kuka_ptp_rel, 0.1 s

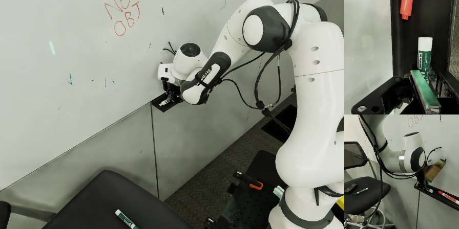R joints -40 39 16 -113 -39 172 -70, 640 -247 30, 35 -11 -93, -91 19 -37, 18. Camera 52 539 894, 42 -58 -70, -81 -59 0

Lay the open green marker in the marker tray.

PTP_REL {A1 -0.02, A2 0.01, A3 0.03, A4 0.01, A5 -0.21, A6 0.01, A7 0.17}
GRIP(0.0)
